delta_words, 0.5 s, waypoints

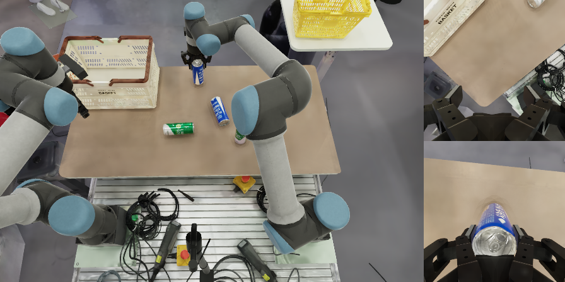R -60 923 824, 0 100 0, 99 0 11, 50. L -441 729 472, -1 100 2, 75 2 -66, 85. Camera 1045, 1 90 43, 100 -1 0

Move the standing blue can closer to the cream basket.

R right 3 up 2 close 40 L right 0
